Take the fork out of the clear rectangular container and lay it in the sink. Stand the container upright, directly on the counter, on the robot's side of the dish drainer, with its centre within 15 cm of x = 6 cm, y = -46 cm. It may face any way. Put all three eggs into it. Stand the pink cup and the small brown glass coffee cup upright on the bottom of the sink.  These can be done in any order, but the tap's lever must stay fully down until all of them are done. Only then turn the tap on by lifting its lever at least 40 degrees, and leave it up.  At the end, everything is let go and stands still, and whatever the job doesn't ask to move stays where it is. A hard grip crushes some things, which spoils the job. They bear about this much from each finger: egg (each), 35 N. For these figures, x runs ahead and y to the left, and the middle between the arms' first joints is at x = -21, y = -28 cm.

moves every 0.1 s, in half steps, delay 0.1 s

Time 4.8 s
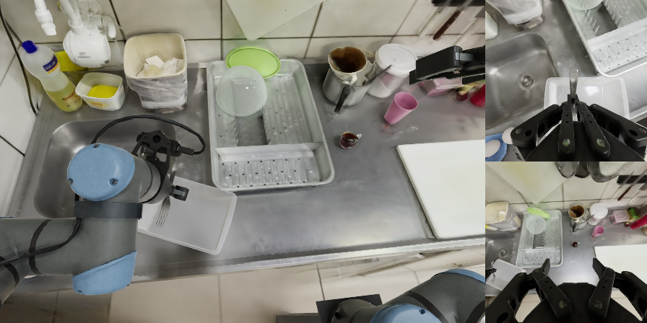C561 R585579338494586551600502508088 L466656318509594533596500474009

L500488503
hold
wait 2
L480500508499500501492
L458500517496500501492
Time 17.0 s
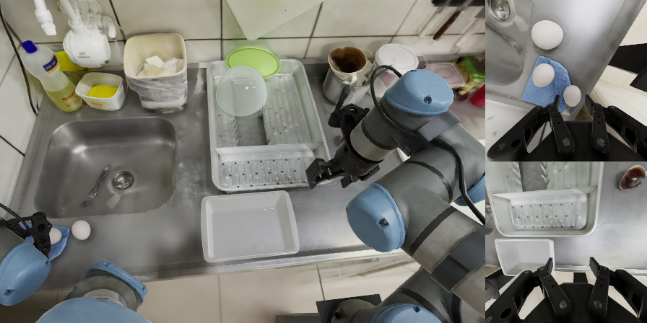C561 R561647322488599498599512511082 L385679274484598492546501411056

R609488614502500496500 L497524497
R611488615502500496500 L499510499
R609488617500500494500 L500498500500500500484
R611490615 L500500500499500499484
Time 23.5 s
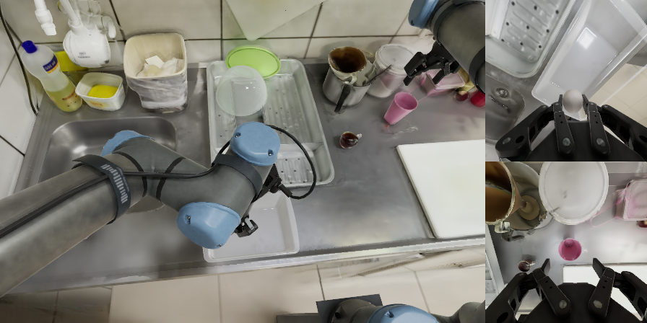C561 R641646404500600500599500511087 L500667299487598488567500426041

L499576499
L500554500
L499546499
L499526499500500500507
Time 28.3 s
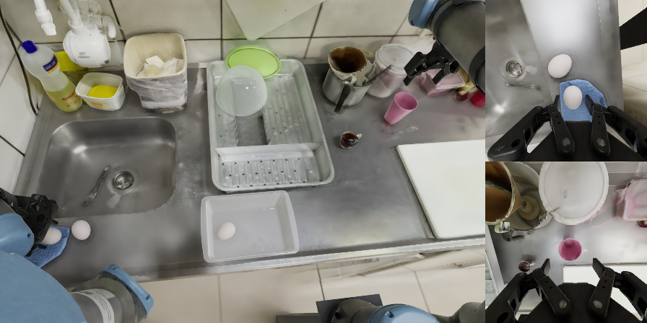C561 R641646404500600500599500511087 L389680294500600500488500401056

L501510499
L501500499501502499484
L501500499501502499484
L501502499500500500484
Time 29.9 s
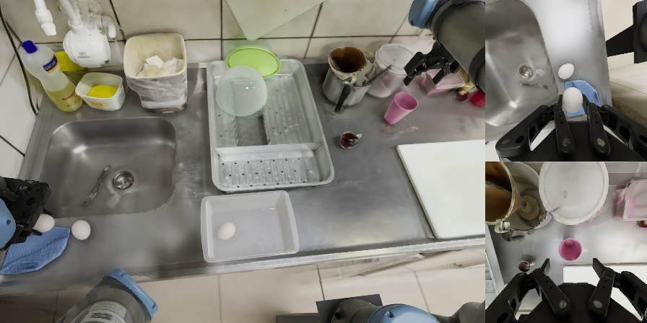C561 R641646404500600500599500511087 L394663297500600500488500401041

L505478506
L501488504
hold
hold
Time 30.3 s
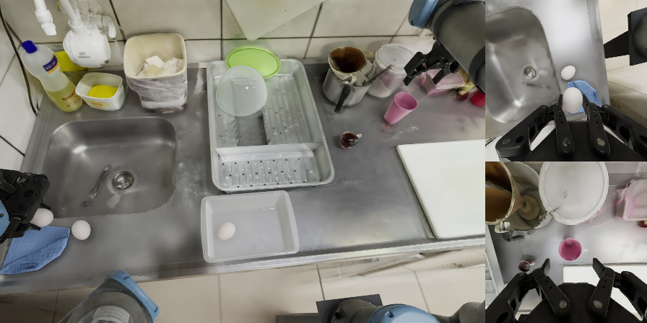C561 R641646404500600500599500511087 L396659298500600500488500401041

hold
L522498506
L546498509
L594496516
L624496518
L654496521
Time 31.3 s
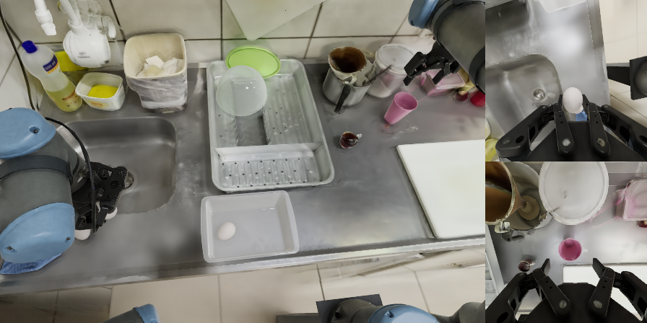C561 R641646404500600500599500511087 L434657303500600500488500401041

L658498508
L660498504
L661498503
L660500498
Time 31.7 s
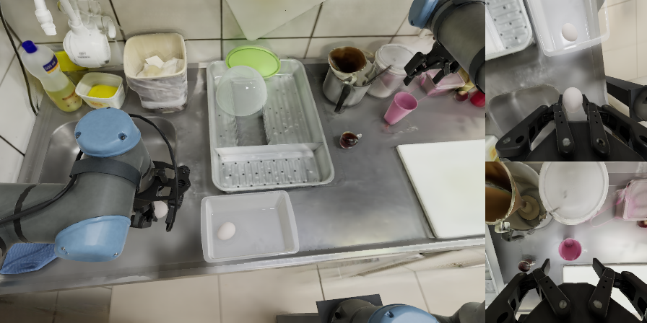C561 R641646404500600500599500511087 L463657304500600500488500401041

L660502495
L659502491
L659502488
L641502486
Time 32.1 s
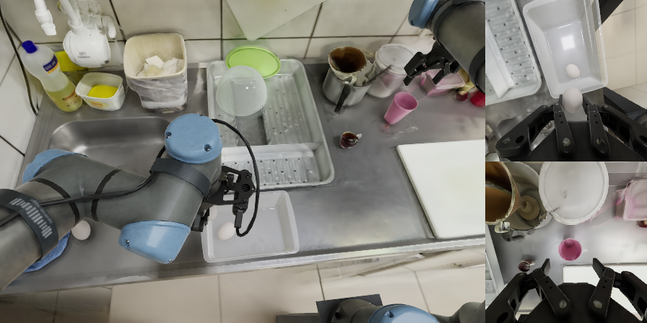C561 R641646404500600500599500511087 L492657303500600500488500401041

L622502487
L585502492
L562502494
L528502498
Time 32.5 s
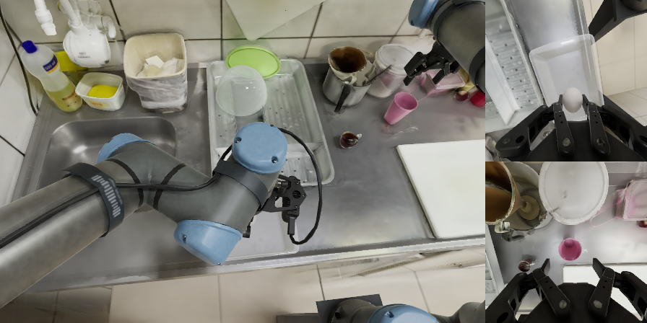C561 R641646404500600500599500511087 L512658301500600500488500401041

L513500499
hold
hold
L501500501501510499500
L501500501501518499500
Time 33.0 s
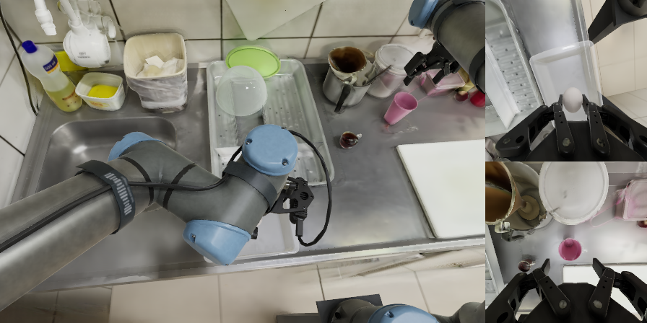C561 R641646404500600500599500511087 L514658301500600500488500401041

L500500500501524499500
L499500499499524499500
L499500499499524499500
L500500500500524500500
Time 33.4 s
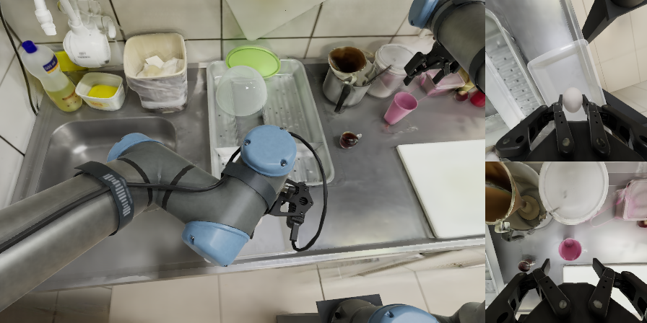C561 R641646404500600500599500511087 L514658301500600500474500403041

L500500500500520500500
L500500500500516500500
L500500500500508500500
hold
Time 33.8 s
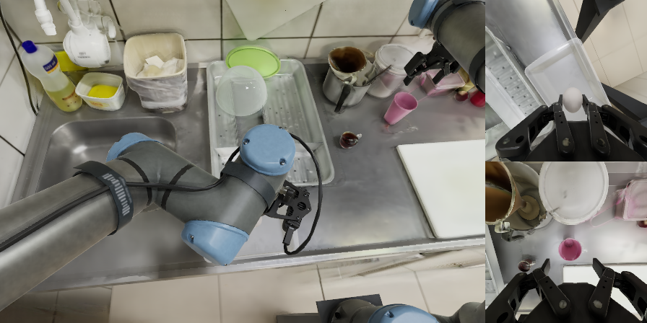C561 R641646404500600500599500511087 L514658301500600500463500407041

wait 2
L500504500
L500508500
L499538499
L499566499
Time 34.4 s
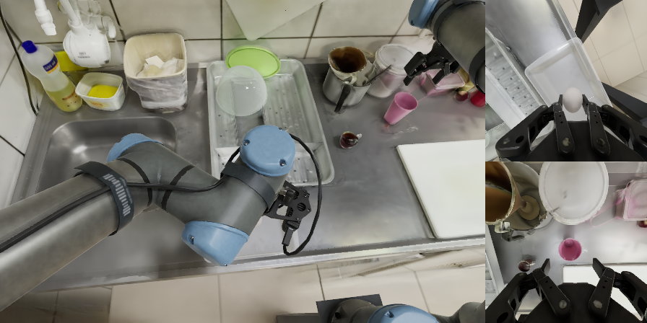C561 R641646404500600500599500511087 L514658301500600500462501407041

L499590499
L499592499
L499580499
L499566499
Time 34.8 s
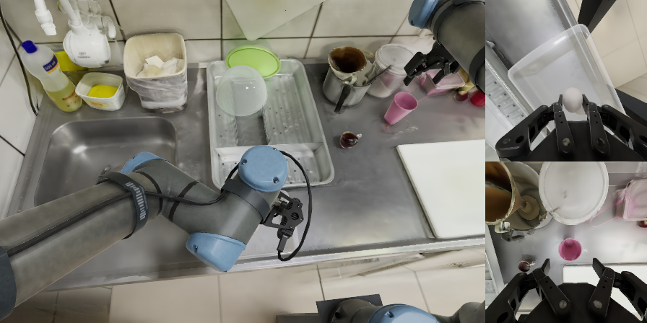C561 R641646404500600500599500511087 L514673301500600500462501407041

L499548499
L499544496
L499526499499500501507
L499512499499500501507
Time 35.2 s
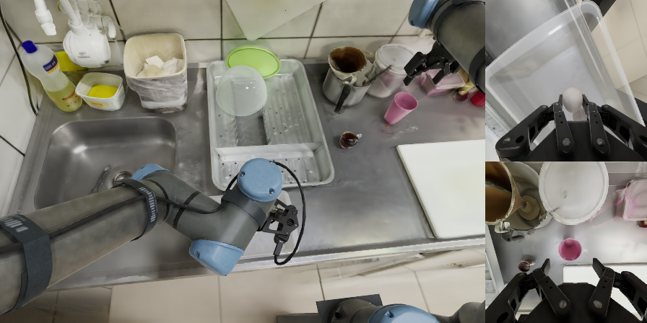C561 R641646404500600500599500511087 L514682301500600500462500407041

L500500500500500500507
hold
hold
hold
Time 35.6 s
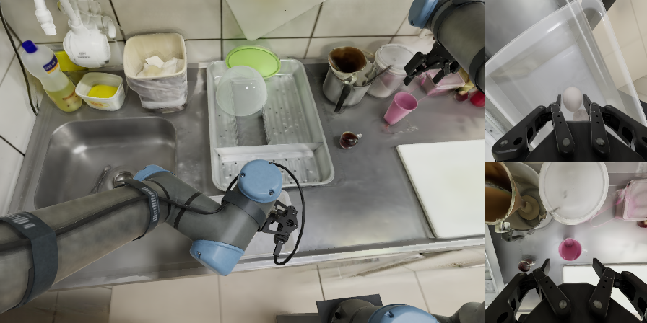C561 R641646404500600500599500511087 L514683301500600500462500407048

L500476497
L500452497
L500410500
L499386501
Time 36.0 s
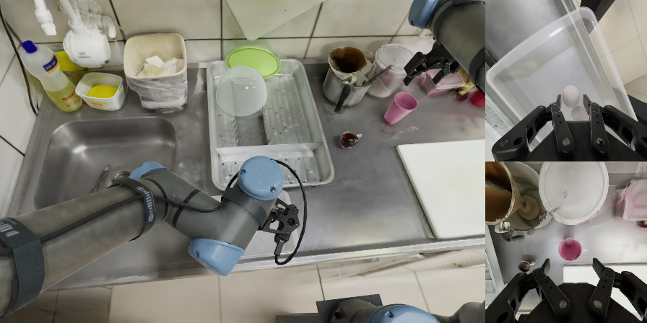C561 R641646404500600500599500511087 L514677301500600500462500407048

L479394506500484500500
L459420509500470500500
L422460513500444500500
L403474517501432499500
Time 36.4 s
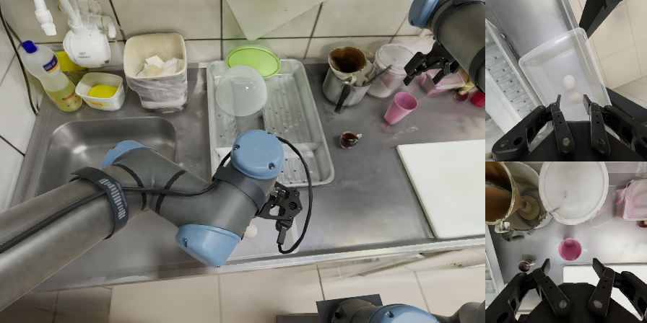C561 R641646404500600500599500511087 L511662301500600500470500405048

L385492517500420500500
L385494517500422500500
L392498513500420500500
L399500512500422500500
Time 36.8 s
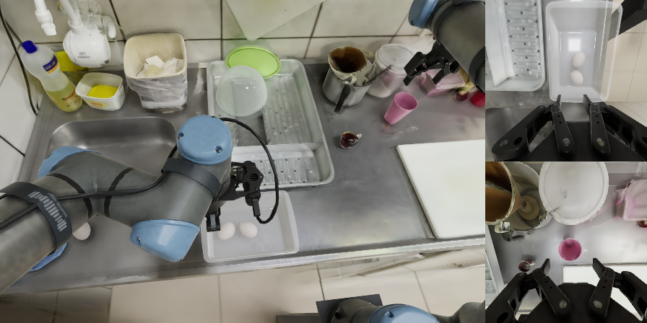C561 R641646404500600500599500511087 L490658304500600500521500402048

L405500510500420500500
L402500507500422500500
L400502501500420500508
L395502499500420500508
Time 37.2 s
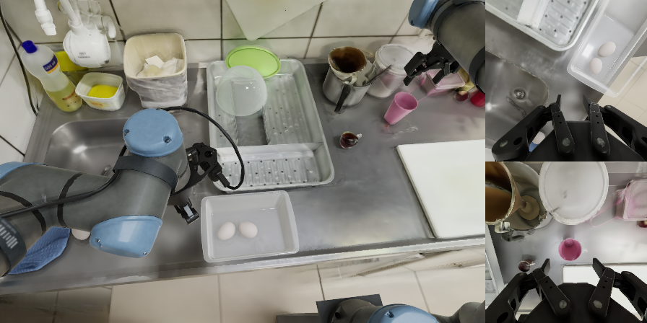C561 R641646404500600500599500511087 L474658306500600500560500420048

L393504496500420500507
L388504495500420500500
L384506490500422500500
L380506489500420500500
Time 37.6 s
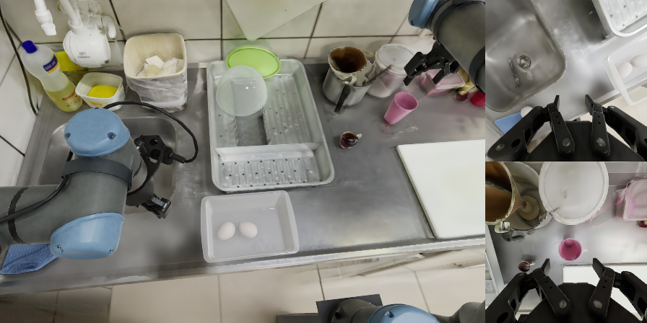C561 R641646404500600500599500511087 L453659305500600500593500464056

L376508485500422500500
L372508483500420500500
L368510479499422501500
L366510477499420501500
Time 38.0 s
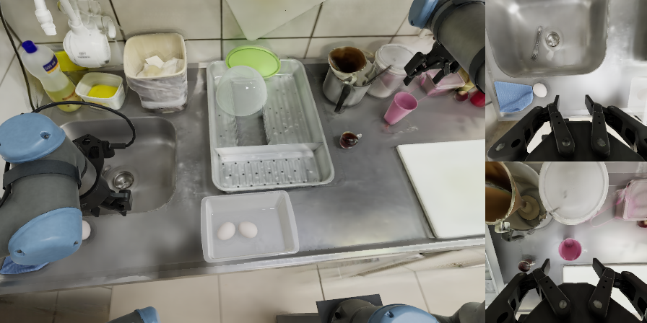C561 R641646404500600500599500511087 L433660303500600501600500507056

L386510478500432500500
L406508481500440500500
L440506488500460500500
L456504491500470500500
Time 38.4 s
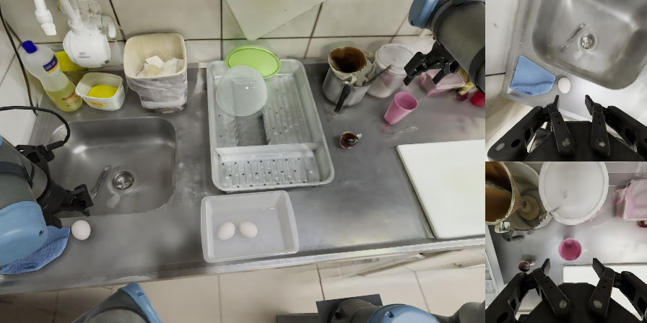C561 R641646404500600500599500511087 L411662299500600500585500552056

L479500498500486500500
L490500498500494500500
hold
hold
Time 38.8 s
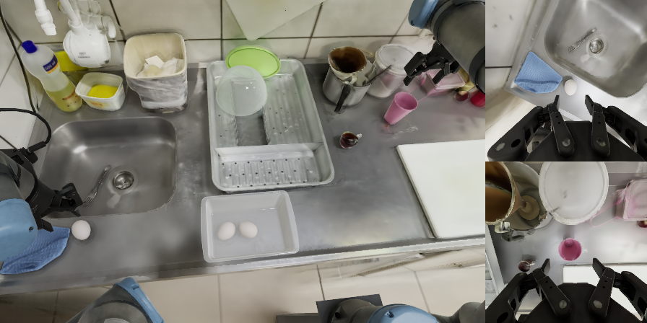C561 R641646404500600500599500511087 L407662298500600500580500560056

hold
hold
L500522500
L500542500
L501572499
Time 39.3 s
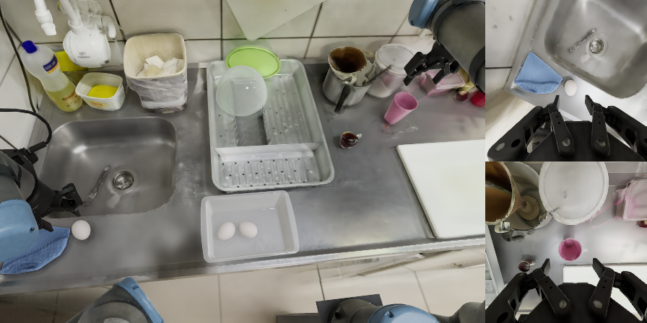C561 R641646404500600500599500511087 L407664298500600500580500560056

L504582499
L504584499
L503574500
L500556500
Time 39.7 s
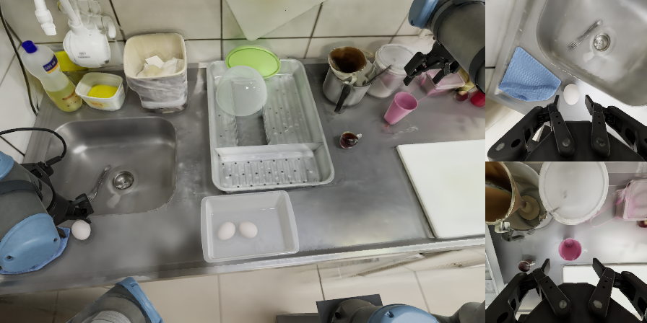C561 R641646404500600500599500511087 L407678298500600500580500560056

L501544499
L501522499
L501510499
L500500500500502500484
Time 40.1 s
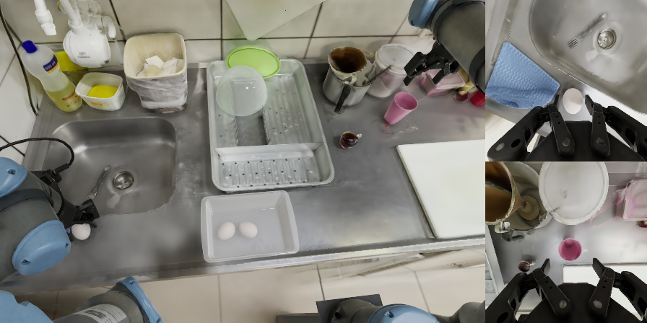C561 R641646404500600500599500511087 L407685298500600500580500560056

L500500500500502500484
L500500500500502500485
hold
hold
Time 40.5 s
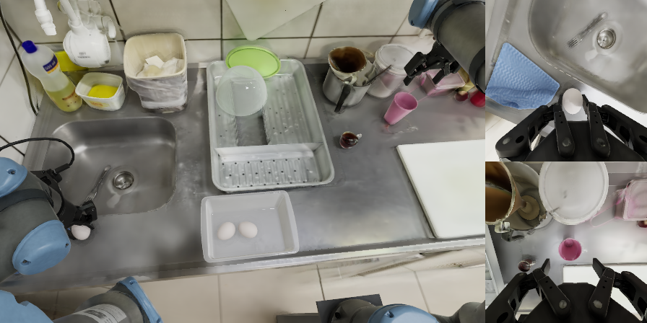C561 R641646404500600500599500511087 L407685298500600500581500559041

hold
L500482500
L500462500
L499426501
L499404501
L497398503
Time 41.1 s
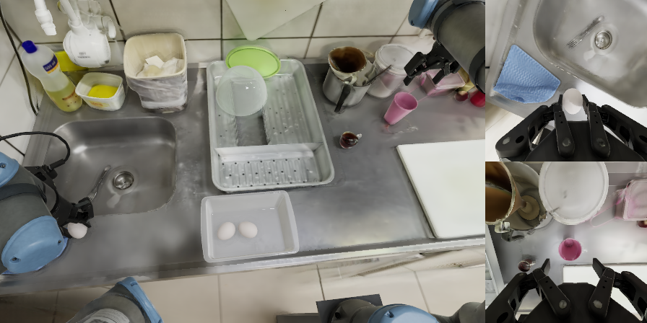C561 R641646404500600500599500511087 L408677298500600500581500559041

L497408503
L499436501
L499452501
L499478501
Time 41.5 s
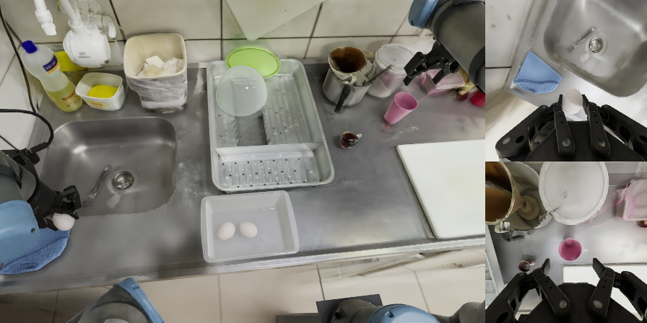C561 R641646404500600500599500511087 L408662298500600500581500559041

L497488503
hold
hold
L518498505500496500500
L541496508500492500500
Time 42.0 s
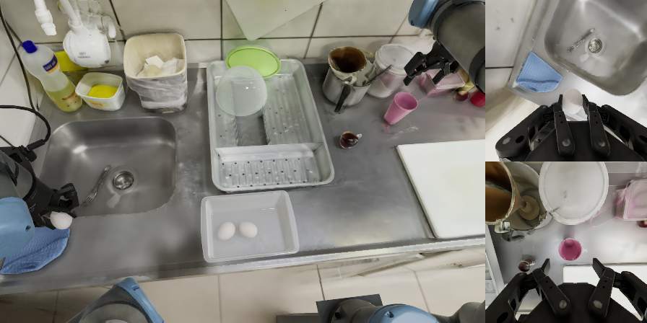C561 R641646404500600500599500511087 L408660298500600500580500559041

L583494515500484500500
L610492521500478500500
L634494523500474500500
L641494522500474500500
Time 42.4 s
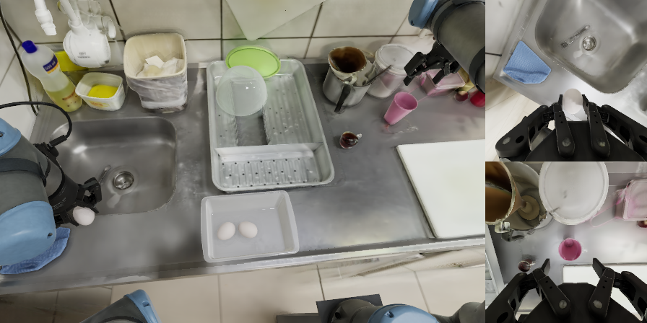C561 R641646404500600500599500511087 L423659301500600500574500567041

L647494519500474500500
L647494519500472500500
L645496515500472500500
L647496513500472500500
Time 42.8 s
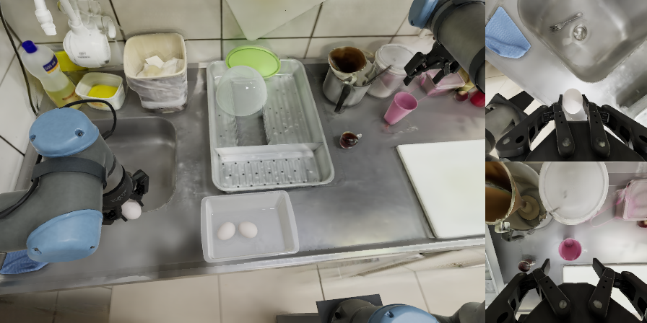C561 R641646404500600500599500511087 L449658304500600500561500579041

L648496509501474501500
L648498506500472500500
L649500501500472500500
L647500499500472500500
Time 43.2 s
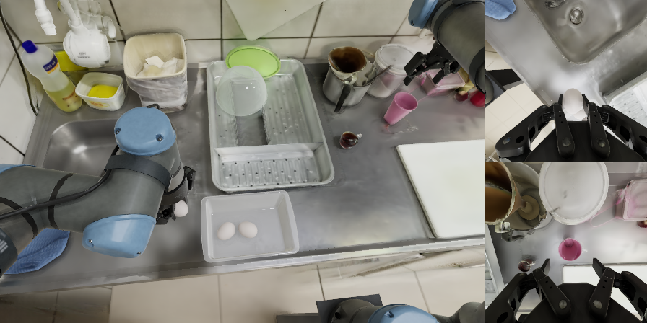C561 R641646404500600500599500511087 L475657306499600500547500588041

L649500495500474500500
L647500494500474500500
L646500492500474500500
L643502489500474500500
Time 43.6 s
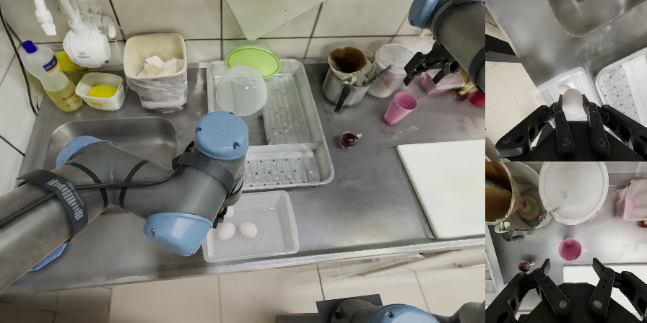C561 R641646404500600500599500511087 L498657305500600500533501594041

L623502489500476500500
L607504488500480500500
L574502491500486500500
L554502493500490500500
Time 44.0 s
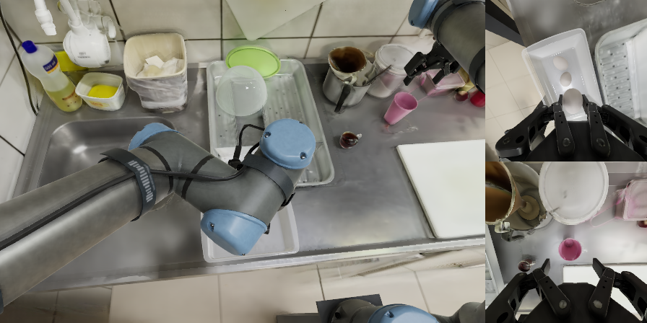C561 R641646404500600500599500511087 L523658303499600500518500598041

L524500497
L511502498
hold
hold
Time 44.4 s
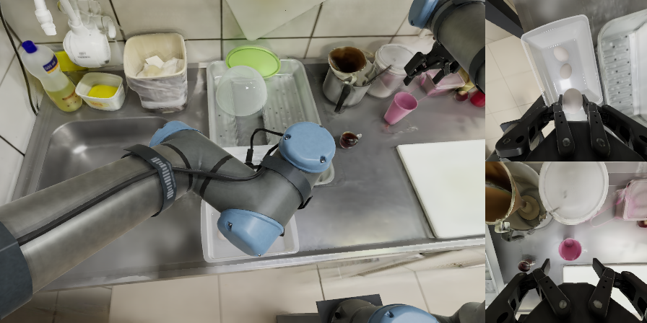C561 R641646404500600500599500511087 L528658303500600500514500599041

L503526500
L506550500
L508584500
L508598500
L506594497
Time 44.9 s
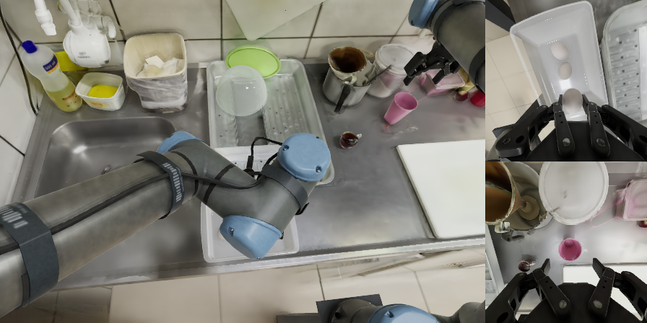C561 R641646404500600500599500511087 L529667303500600500514500599041

L501576499
L500554497
L499546499
L499526499500502500507
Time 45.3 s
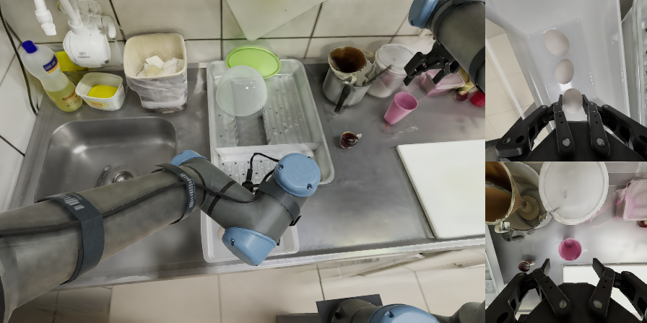C561 R641646404500600500599500511087 L530680303500600500514500599041

L499514499500502500507
L500502500500500500507
hold
hold
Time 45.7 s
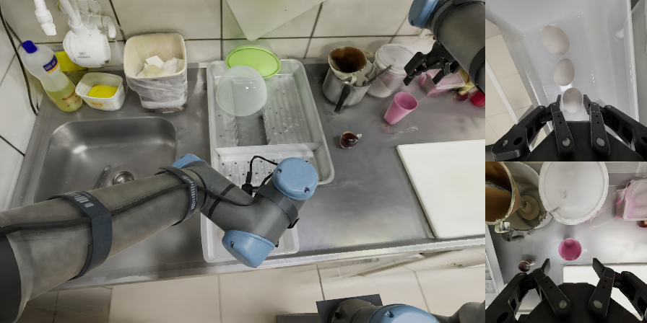C561 R641646404500600500599500511087 L530683303500600500515500599048

hold
hold
R501520499 L500476500
R501540499 L500452500
R503572497 L501408501
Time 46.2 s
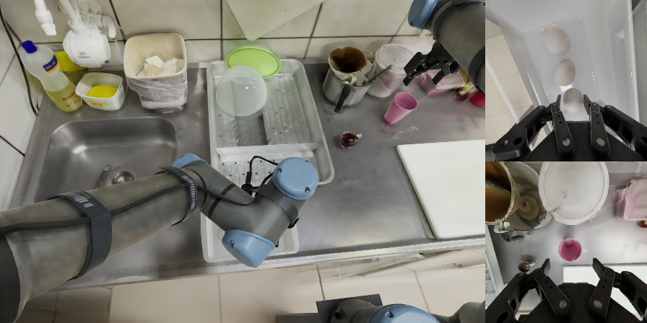C561 R641647404500600500599500511087 L529681303499600500515500599048

R504586499 L500384500
R503586497 L467386503501512501500
R501574499 L436406505503522503500
R501556499 L386442510504536507500
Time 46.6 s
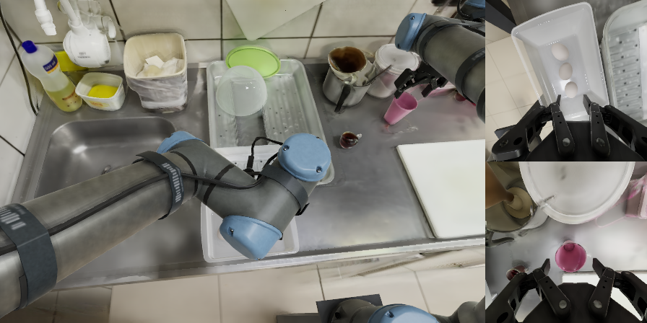C561 R641661404500600500599500511087 L527663303499600500518500598048

R500546500 L361462510503542509500
R500526500 L341478509504548510500
R500512500 L343478510504550510500
R500502500500500500460 L343478508505550511500
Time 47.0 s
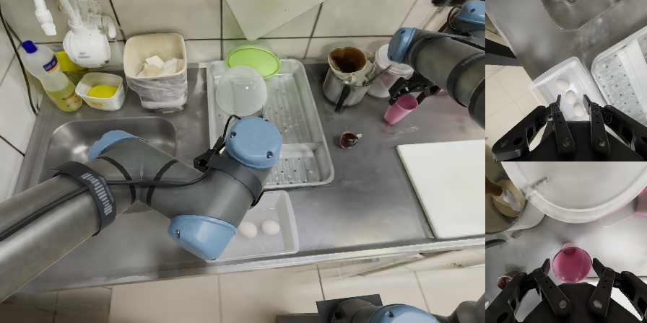C561 R642668404500600500599500511087 L502656305494600503544500590048

R501502499500500500460 L341478509505552511500
R500502500500500500460 L341480503504552510500
R500502500500500500460 L343480502504552510500
R501502499500500500460 L343482496504550510539
